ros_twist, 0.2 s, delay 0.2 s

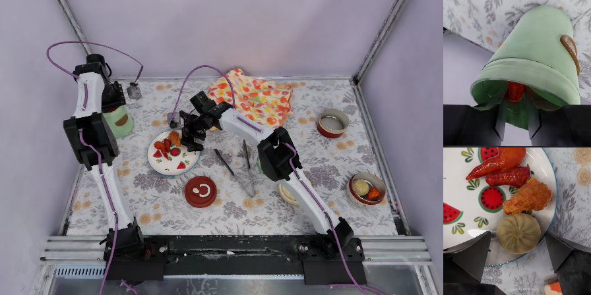R 409 166 31, -1 72 -69, 99 11 10, 85. L 501 476 124, 31 9 -95, -90 -31 -32, 24. Camera -176 19 937, 52 2 -86, 0 -100 -2

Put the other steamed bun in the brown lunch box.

right_twist: {linear: {x: 0.000, y: 0.000, z: 0.000}, angular: {x: 0.00, y: 0.00, z: 0.00}}
right_gripper: {position: 0.083}
left_twist: {linear: {x: 0.000, y: 0.000, z: 0.000}, angular: {x: 0.03, y: 0.02, z: -0.01}}
left_gripper: {position: 0.039}
